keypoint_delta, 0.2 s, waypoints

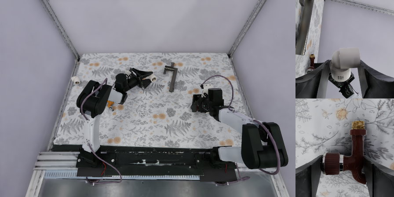R 284 826 411, -15 75 65, 99 10 11, 72. L -2 725 561, 79 2 61, -12 -98 18, 49. Camera 853, -2 87 49, 100 2 0

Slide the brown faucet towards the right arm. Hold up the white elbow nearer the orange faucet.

R500500500540504504458496496 L500500500505542492495458508
